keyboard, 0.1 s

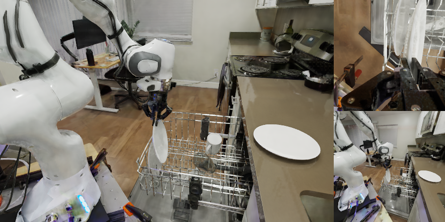R -56 432 713, -13 99 2, 98 13 -18, 6. Camera 422, -1 46 89, 100 1 0

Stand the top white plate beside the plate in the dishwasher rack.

> a1 f2 x6
